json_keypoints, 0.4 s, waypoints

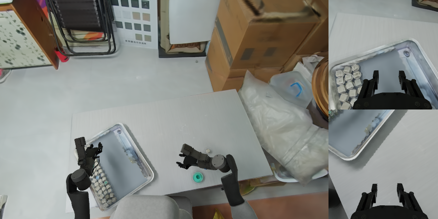R 344 -122 167, 27 67 -69, 93 -36 1, 38. L 414 345 175, 81 9 -58, 20 -97 13, 39. Camera 52 -44 1221, 50 1 -87, 2 -100 0
{"right": {"points": [311.6, -202.6, 250.0, 316.9, -111.8, 166.4, 371.3, -133.0, 167.2]}, "left": {"points": [317.1, 334.6, 244.5, 419.9, 316.7, 178.3, 408.3, 373.7, 170.9]}}

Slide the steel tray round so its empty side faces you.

{"right": {"points": [296.5, -98.9, 218.5, 258.6, -20.8, 130.7, 316.0, -15.9, 129.3]}, "left": {"points": [294.7, 383.1, 211.2, 398.2, 379.2, 143.9, 376.6, 432.2, 132.9]}}
